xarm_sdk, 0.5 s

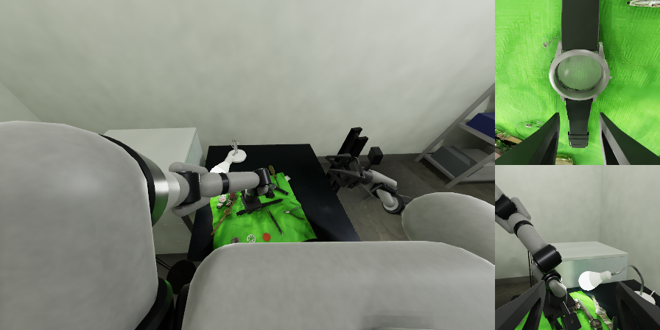R 443 -227 297, 23 94 25, 97 -24 0, 65. L 432 57 16, -4 14 -99, -94 -34 0, 36. Base. Camera 63 62 683, 70 0 -71, -1 -100 0
right.set_servo_cartesian([443.3, -227.4, 297.2, -0.5, -75.4, -103.3])
right.set_gripper_position(612)
left.set_servo_cartesian([432.0, 57.0, 16.4, -179.7, 8.3, -70.1])
left.set_gripper_position(337)
base.move(0.0, 0.0, 0.0)

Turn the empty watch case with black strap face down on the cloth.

right.set_servo_cartesian([443.3, -227.3, 297.2, -0.5, -75.4, -103.2])
right.set_gripper_position(622)
left.set_servo_cartesian([423.0, 47.9, 40.2, -181.0, 7.6, -71.0])
left.set_gripper_position(363)
